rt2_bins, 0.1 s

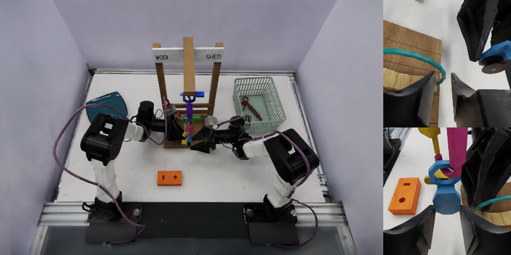R 258 -2 119, -2 100 -9, 100 2 -5, 34. L 313 36 82, -4 -99 -13, -88 -2 47, 21. Camera -165 14 956, 51 -1 -86, 0 -100 1

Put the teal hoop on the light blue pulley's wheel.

0 128 128 128 128 128 128 255 128 128 128 128 128 128 184
